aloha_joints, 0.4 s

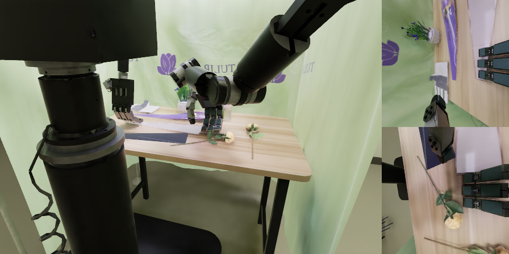R joints 134 -98 -103 -43 144 -62 -137, 493 -108 49, -69 8 -72, -48 70 53, 58, tips -112 -58 136, -118 -124 137, -94 -143 137, -71 -163 129. L joints 31 93 51 47 45 -109 10, 570 306 116, 96 9 -26, -15 -61 -78, 114, tips -112 41 144, -161 175 130, -135 196 130, -109 215 122. Camera -374 -331 408, 88 27 -38, 29 -96 0
[0.544, 1.621, 0.886, 0.826, 0.785, -1.903, 0.171, 1.00, -0.112, 0.041, 0.144, -0.161, 0.175, 0.130, -0.135, 0.196, 0.130, -0.109, 0.215, 0.122, 2.347, -1.706, -1.806, -0.758, 2.514, -1.078, -2.394, 0.50, -0.112, -0.058, 0.136, -0.118, -0.124, 0.137, -0.094, -0.143, 0.137, -0.071, -0.163, 0.129]

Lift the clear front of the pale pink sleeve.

[0.543, 1.618, 0.883, 0.815, 0.785, -1.898, 0.167, 1.00, -0.112, 0.041, 0.144, -0.161, 0.174, 0.130, -0.135, 0.195, 0.130, -0.109, 0.215, 0.122, 2.352, -1.706, -1.810, -0.738, 2.510, -1.072, -2.381, 0.50, -0.111, -0.058, 0.136, -0.118, -0.124, 0.137, -0.094, -0.143, 0.137, -0.071, -0.163, 0.129]
